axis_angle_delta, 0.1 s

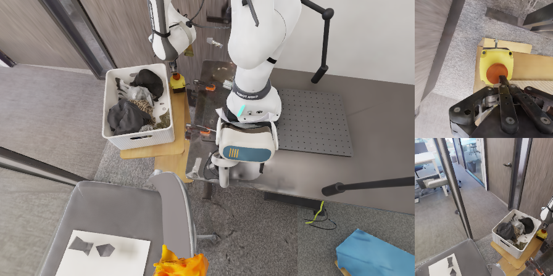R 356 -183 150, 0 0 -100, -33 94 0, 0. Camera 72 482 935, 7 -39 -92, -99 -17 0

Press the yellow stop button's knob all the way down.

position: 0.0 -0.4 -0.8; rotation: -0.14 0.37 0.92 0.1
